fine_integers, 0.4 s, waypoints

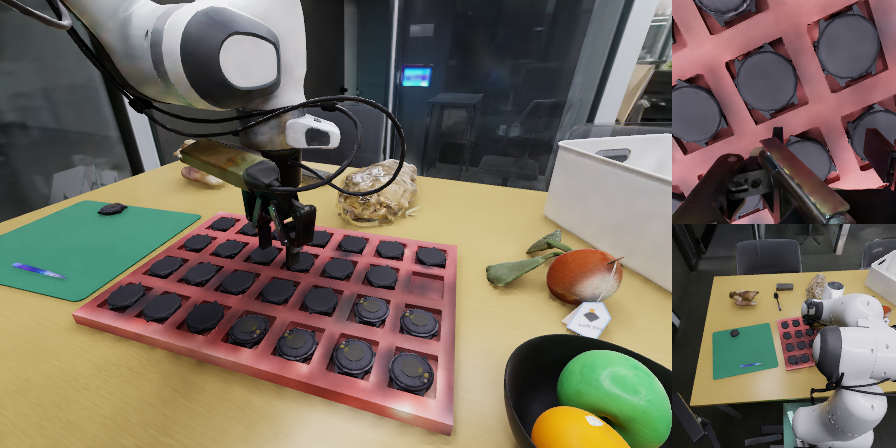R 502 -59 49, -4 4 -100, 26 97 2, 59. Camera 156 -345 330, 78 41 -47, 46 -89 -2
50241,-5880,4927,-4008,-30686,-453,5947

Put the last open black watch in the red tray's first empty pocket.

51178,10690,5550,-8905,-30167,38,6100
